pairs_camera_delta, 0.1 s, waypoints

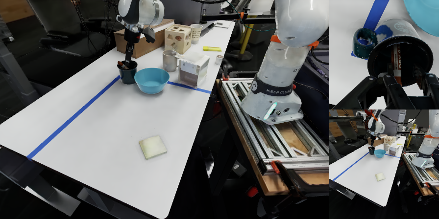R -189 -243 892, -29 73 62, 7 66 -75, 36. Camera 535, 1 -74 -68

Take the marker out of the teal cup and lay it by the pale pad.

position x=-16 y=+19 z=+24 rotation rx=+0.9 ry=-0.3 rz=+1.0 grip=-1
